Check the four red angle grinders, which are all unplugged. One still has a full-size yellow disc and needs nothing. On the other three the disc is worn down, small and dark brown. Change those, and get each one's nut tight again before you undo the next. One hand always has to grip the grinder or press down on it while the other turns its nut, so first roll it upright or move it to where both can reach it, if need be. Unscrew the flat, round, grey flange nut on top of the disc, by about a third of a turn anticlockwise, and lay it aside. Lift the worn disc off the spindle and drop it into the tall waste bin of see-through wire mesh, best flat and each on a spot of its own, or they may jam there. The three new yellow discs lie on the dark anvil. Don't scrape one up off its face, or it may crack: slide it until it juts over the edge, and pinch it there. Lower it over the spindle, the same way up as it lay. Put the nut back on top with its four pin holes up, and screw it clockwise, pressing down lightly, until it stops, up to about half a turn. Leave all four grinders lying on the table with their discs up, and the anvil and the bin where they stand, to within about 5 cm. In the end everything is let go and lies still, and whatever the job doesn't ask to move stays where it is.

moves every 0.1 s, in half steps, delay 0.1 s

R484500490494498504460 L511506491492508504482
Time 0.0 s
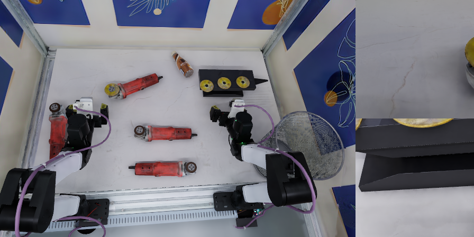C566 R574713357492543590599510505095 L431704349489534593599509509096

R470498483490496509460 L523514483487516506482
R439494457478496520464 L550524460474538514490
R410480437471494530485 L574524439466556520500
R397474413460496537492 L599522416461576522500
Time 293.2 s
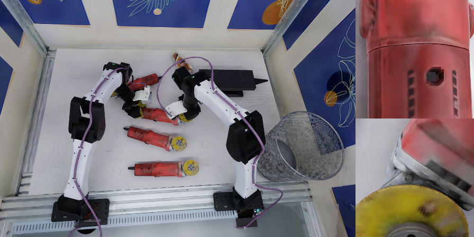C566 R532715346501600499470501596026 L484727352556576469485472405050

R502510501502570501490
R502508501502538501490
R502508501502520501490
R502508501500512500490
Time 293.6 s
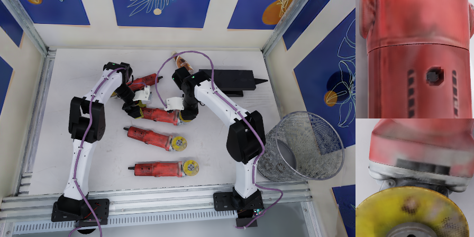C566 R532715346501600499498501600026 L484727352556576469485472405050

R502508501500506500490
R502508501
R502508501
R502508501
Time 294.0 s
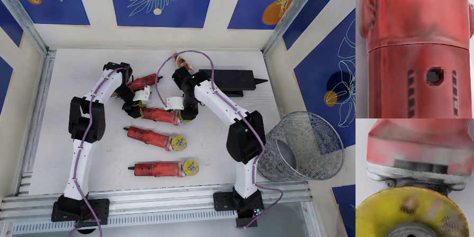C566 R532715346501600499499501600026 L484727352556576469485472405050

R502508501
R502508501
R502508501
R502508501
R502508501500518500490
R502510501500534500490
R502510501500562500490
R502512501500582500490
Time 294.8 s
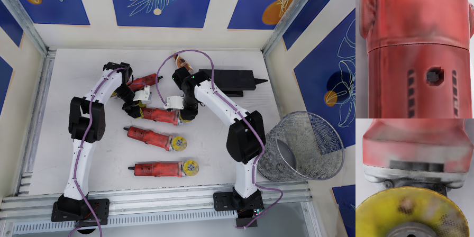C566 R532715345501600499512501599026 L484727352556576469485472405050

R500512500500602500490
R500512500500614500490
R500512500500620500490
R500512500500624500490
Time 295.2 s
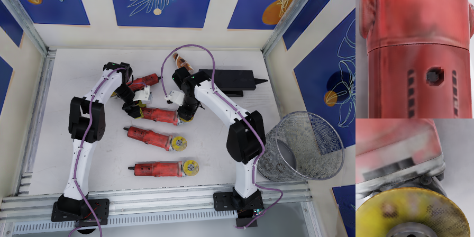C566 R532715345501600499558501582026 L484727352556576469485472405050

R500510500500626500490
R499510502500626500490
R499508502500626500490
R501508503500628500490
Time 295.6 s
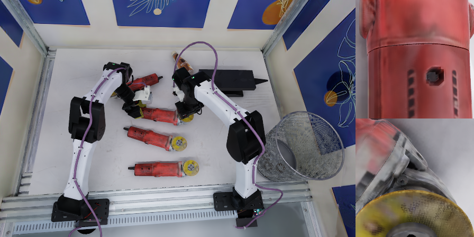C566 R532715345501600498591500542026 L484727352556576469485472405050

R501506503500628500490
R499506502501628498490
R499506502501630498490
R501506503501630498490
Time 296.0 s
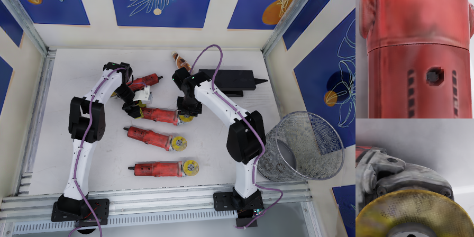C566 R531715345500600499597500476026 L484727352556576469485472405050

R499506502500618500490
R499506502500610500490
R501506503500596500490
R501506503500588500490
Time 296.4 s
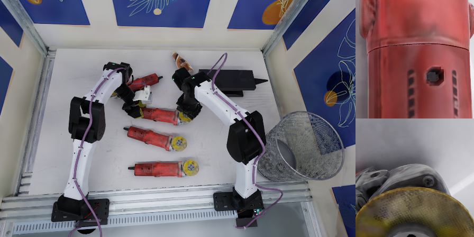C566 R531715345500600499579499438026 L484727352556577469485472405050

R501506503500572500490
R501506504500560500490
R501506504500548500490
R501506504500542500490
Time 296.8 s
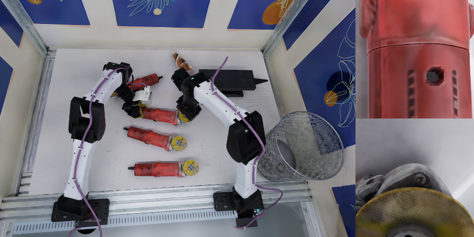C566 R531715345501600499566499425026 L484727352556577469484473405050

R501506504500536500490
R501506504502534501490
R499506504500530500490
R499506504500526500490
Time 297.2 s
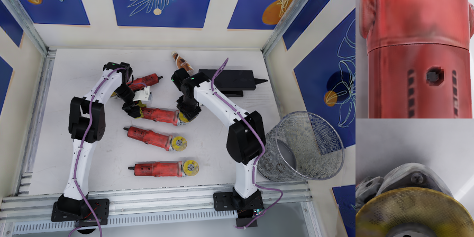C566 R531715345501600499562499421026 L484727352556577469484473405050

R499506504500520500490
R499506504500514500490
R501506504500508500490
R499506504
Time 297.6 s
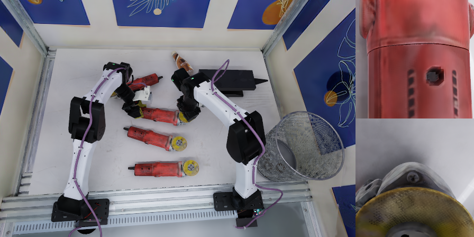C566 R530715345500600499554499416026 L484727352556577469484473405050

R501506504
R501506503
R501504503
R501504503500496500514
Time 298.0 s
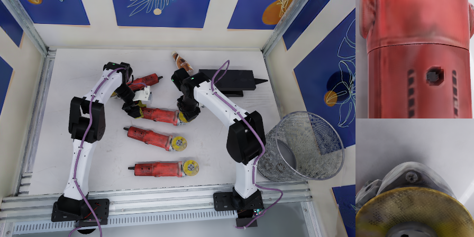C566 R530715345500600499552499414026 L484727352556577469484473405050

R502504501500498500514
R502504501500496500513 L501500498500498500529
R501502498500488500500 L500500500503502499529
R501496496500486500500 L499498502503502497525
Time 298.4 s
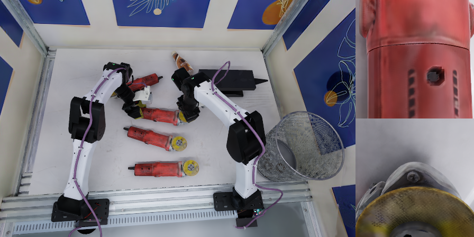C566 R530716345499600500547500411039 L484729350555577467487469406077

R501490496502484501500 L504488514511504493500
R503482499504484501500 L503484516511504493500
R501472498507484505500 L503478516511502493500
R501454498511484506500 L504464518515502493500
R500438500514484507500 L505452521520504492500
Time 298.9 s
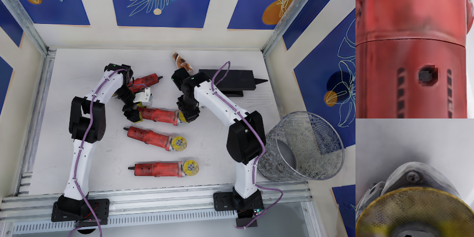C566 R530715345499600500546500411039 L484729350555577466487468406077

R500416500519482511500 L506426525525504490500
R500394500524482515500 L507400530532504488500
R500384500528482516500 L508370532539504486500
R500382500529482514500 L508350532545504486500
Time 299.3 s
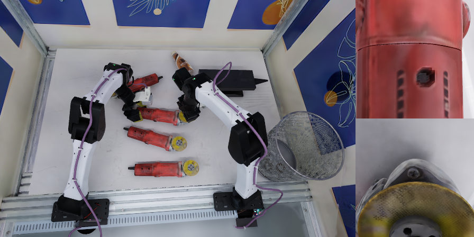C566 R530712346496600504545505411039 L484724351555578470486472405077

R501402498524482510500 L508352526543504485500
R503426497517482506500 L505364521541504487500
R503438497513482505500 L505396517534504488500
R503440497513482505500 L504418514527504490500
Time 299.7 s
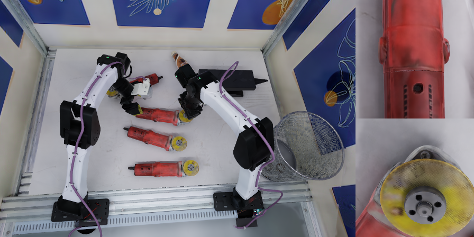C566 R530707346494599508545510411039 L485709353558579481485487402077

R504440495513482505500 L502440511522504491500
R503440497513482505500 L502450511518504491500
R504442495513482505500 L502450511518504491500
R504450495509484503500 L503450510518504491500
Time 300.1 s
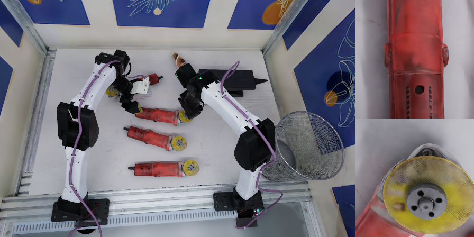C566 R530705346492599510546513412039 L485707353558579482485488402077

R504468495506486500500 L505450510518504491500
R501486496501490498500 L505450510518504491500
L505454510517504493500
R499496504 L506464508513504494500
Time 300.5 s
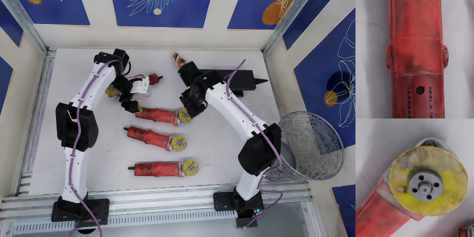C566 R530700345491599513551516415039 L485705353559579484484491402077

R496500505 L506480508508502494500
R499504504 L503494503
R499506502 L502504501
R499506502 L500506500
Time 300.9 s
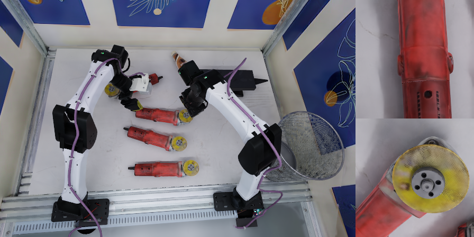C566 R530699345490599513552516416039 L486700354560579487483497402077

R499506502 L499506502
R499506502 L499506502
R499506502 L499506502
R499506502 L499506502
R499506502 L499506502
R499506502 L499506502
R499506502 L499506502
R499506502 L499506502
R499506502 L499506502
L500506500
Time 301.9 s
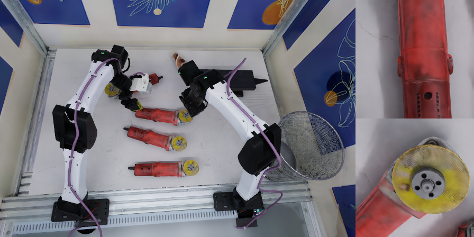C566 R530699345491599513552516416039 L486700354561578487483497402077

L499506502
L500506500
L500506500
L498506499
L498504499
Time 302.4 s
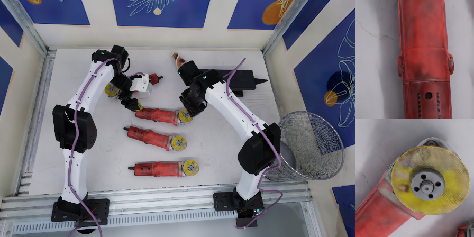C566 R530699345491599513552516416039 L486701354561578487483497402077

hold
hold
hold
hold
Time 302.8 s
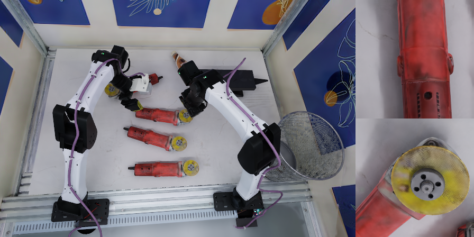C566 R530699345491599513552516416039 L486701354561578487483497402077

done
